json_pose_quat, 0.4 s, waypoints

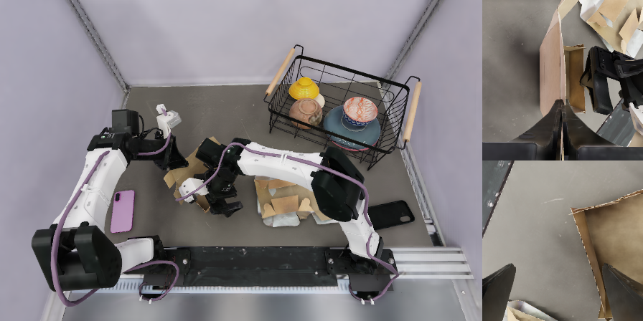R 162 115 85, -35 43 -83, 87 48 -12, 91. L 257 211 188, 35 -71 -62, -64 -66 40, 2. Camera -109 19 850, 48 3 -87, 0 -100 -4
{"right": {"position": [0.162, 0.115, 0.085], "rotation": [0.275, -0.501, -0.815, -0.096], "gripper": 0.091}, "left": {"position": [0.257, 0.211, 0.188], "rotation": [0.322, 0.861, -0.259, 0.298], "gripper": 0.002}}

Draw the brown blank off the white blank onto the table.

{"right": {"position": [0.165, 0.058, 0.124], "rotation": [0.280, -0.549, -0.774, -0.144]}, "left": {"position": [0.273, 0.224, 0.213], "rotation": [0.309, 0.874, -0.231, 0.295], "gripper": 0.000}}
